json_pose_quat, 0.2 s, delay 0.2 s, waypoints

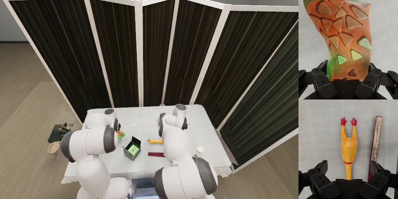R 438 -178 201, 0 0 -100, -100 0 0, 85. L 462 318 84, -3 -1 -100, 94 -34 -2, 72. Camera -107 33 1150, 70 0 -72, 2 -100 3
{"right": {"position": [0.438, -0.178, 0.201], "rotation": [0.003, -0.708, 0.707, -0.001], "gripper": 0.085}, "left": {"position": [0.462, 0.318, 0.084], "rotation": [0.004, -0.819, -0.574, 0.014], "gripper": 0.072}}

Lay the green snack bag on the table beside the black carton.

{"right": {"rotation": [0.001, -0.706, 0.708, -0.002]}, "left": {"position": [0.397, 0.343, 0.079], "rotation": [-0.001, -0.817, -0.577, 0.002]}}
